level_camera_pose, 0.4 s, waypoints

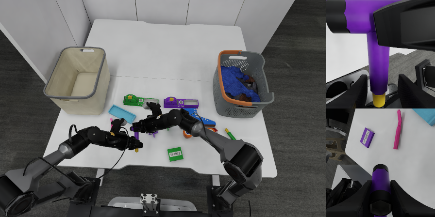R -90 752 337, -73 68 9, 67 68 29, 22. L -94 778 272, 67 74 11, 74 -64 -22, 36. Camera 973, 2 86 51, 100 -2 0
R477688334427568509567568529022 L477695318567574511574436478036

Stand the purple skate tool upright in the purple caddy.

R478688334427568509567568529010 L476695318567574511574436479035
